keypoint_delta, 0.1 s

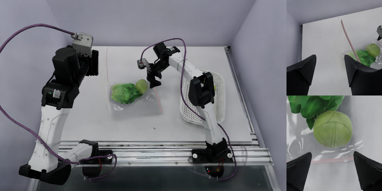R 39 881 613, -65 75 -13, -16 3 99, 81. L -219 560 490, 7 30 95, 98 14 -11, 55. Camera 972, 0 86 50, 100 0 0

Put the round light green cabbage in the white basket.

R472524497513507494504506501 L500500500504500499496499501
